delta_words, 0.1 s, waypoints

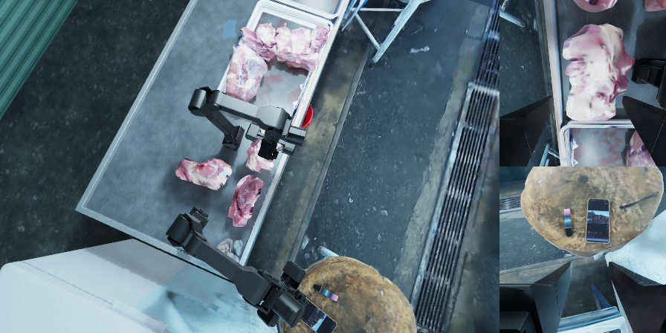R 127 854 -250, 46 83 -31, -56 0 -83, 46. L 80 927 275, 0 100 -1, -93 0 37, 86. Camera 1082, 0 98 20, 100 0 0

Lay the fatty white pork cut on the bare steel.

R right 0 tipaway 0 open 1 L right 43 up 49 away 9 tipnear 1 tipright 5
